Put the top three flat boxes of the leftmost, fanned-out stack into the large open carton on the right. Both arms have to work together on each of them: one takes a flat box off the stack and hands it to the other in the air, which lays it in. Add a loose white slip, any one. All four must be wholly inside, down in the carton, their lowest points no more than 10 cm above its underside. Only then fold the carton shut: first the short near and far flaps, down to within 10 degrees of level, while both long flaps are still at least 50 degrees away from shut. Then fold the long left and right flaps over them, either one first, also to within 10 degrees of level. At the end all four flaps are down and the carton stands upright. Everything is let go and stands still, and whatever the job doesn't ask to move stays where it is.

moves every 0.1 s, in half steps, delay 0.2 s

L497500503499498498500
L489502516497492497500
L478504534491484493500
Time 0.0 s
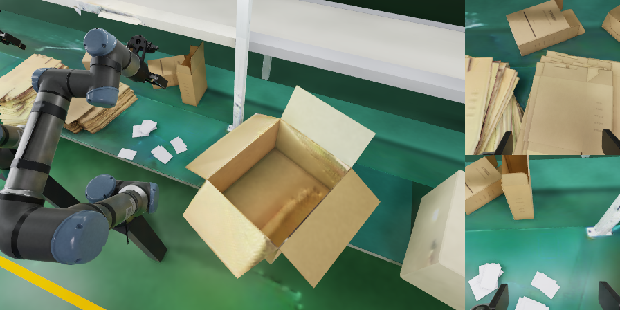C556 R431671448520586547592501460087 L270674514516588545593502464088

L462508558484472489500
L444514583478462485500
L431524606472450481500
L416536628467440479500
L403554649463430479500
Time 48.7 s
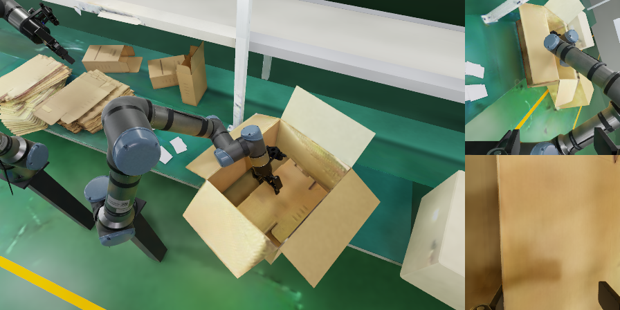C556 R543766384530591470564458435087 L353655466576548456524417450075

R481474517505500507500
R488422512
R493374505
R500338504
R501322502
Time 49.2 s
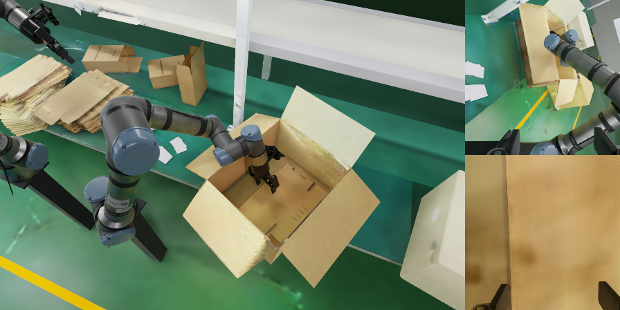C556 R540764387526593473565462434087 L353655466576548456524417450075

R501360502
R501356502
R494352501
R489338500
R470330500499504498500
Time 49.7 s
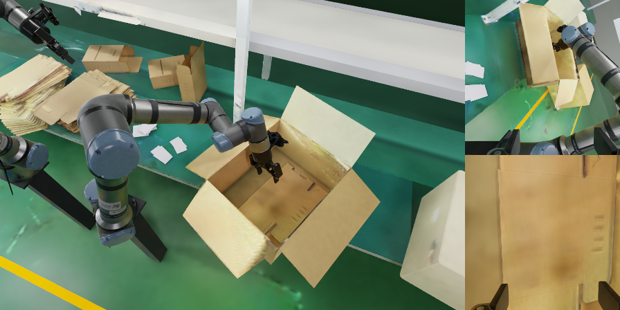C556 R540741387526593473565462434087 L353655466576548456524417450075

R452326499498508496500
R456366499498508496500
R434376498497512497500
R416382497496514495500
R394380498493516494500
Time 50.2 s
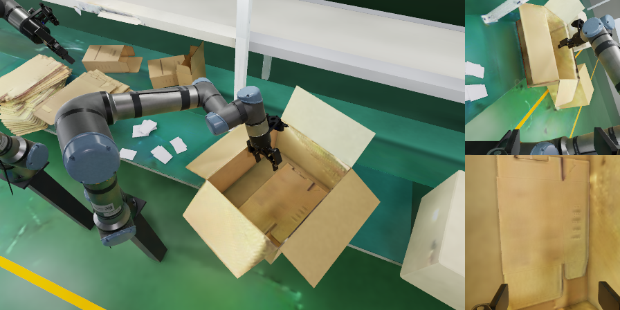C556 R534716387526592471562461432087 L353655466576548456524417450075

R378376496493518494500
R368374496492520492500
R395406495494516496500
R394406496493516494500
R391404495493516494500
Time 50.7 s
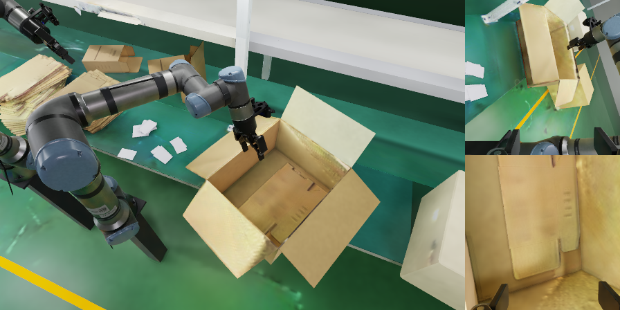C556 R518700387526591466556458429087 L353655466576548456524417450075

R380392495493518494500
R404412496493514494500
R433438496496510495500
R462464497498506496500
R482480499
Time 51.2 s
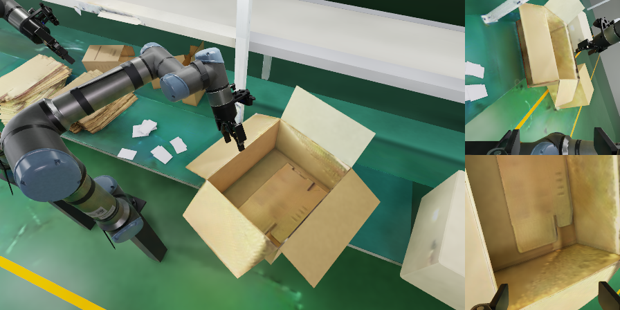C556 R503687387525589461549454426087 L353655466576548456524417450075

R491488500
R496492500
R498496501
hold
hold
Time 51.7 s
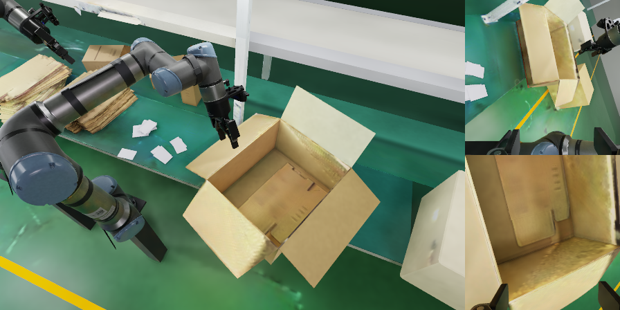C556 R500684386525588460547453425087 L353655466576548456524417450075

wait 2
L494506511497498503500
L482524543494492511500
L460552589491484524500
L431584643484474539500
L396616693480462554500
L410598663483468547500
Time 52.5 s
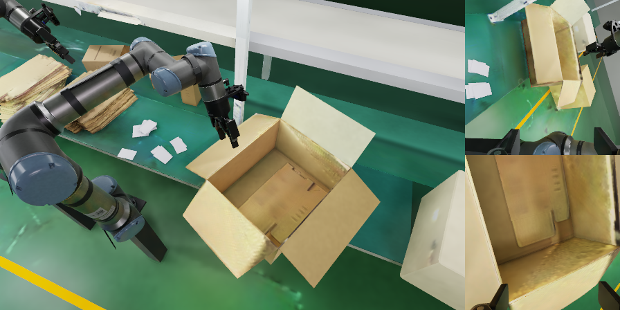C556 R500684387526588461547453425087 L349661475574552459533417455075

L378618690481458556500
L345634711477448562500
L370610672483456551500
L335626692480448559500
L373592640486460543500
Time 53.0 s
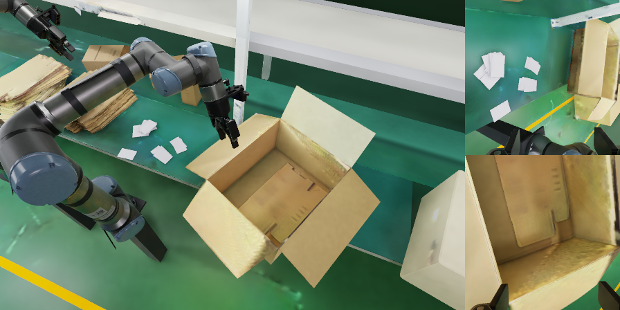C556 R500684387525588461547453425087 L333677501566567467561426472075

L342606658484452548500
L318614664484446553500
L350592631486454543500
L338596629486452543500
L350586611488456538500
